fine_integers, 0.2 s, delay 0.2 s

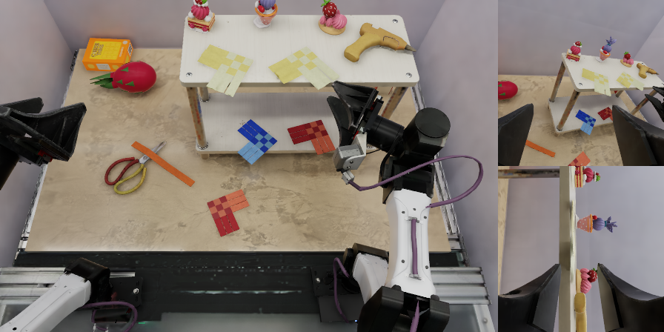R 295 -236 362, 55 84 1, 1 -2 100, 42. L 176 222 521, 93 -36 9, -37 -86 34, 86. Camera -159 -32 956, 46 -4 -89, -6 -100 1
29524,-23560,36157,5808,18821,19091,4174,17600,22242,52150,18219,-251,18740,8600

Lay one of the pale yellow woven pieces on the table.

30863,-21988,35433,5112,19275,19266,3542,17596,22240,52152,18205,-252,18747,8600
